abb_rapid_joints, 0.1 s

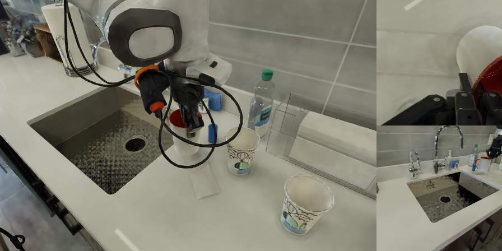R joints -4 10 -14 -123 9 136 7, 547 -167 130, 6 5 -100, 53 85 7, 6. Camera 219 -460 498, 58 53 -62, 64 -76 -5
MoveAbsJ [-4.1,10.2,-14.5,-123.4,9.4,135.9,7.3], vmax, fine, tool0;
g_MoveTo 6.2;

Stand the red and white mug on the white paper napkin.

MoveAbsJ [-5.8,12.8,-15.2,-120.5,10.4,134.0,5.6], vmax, fine, tool0;
g_MoveTo 0.0;
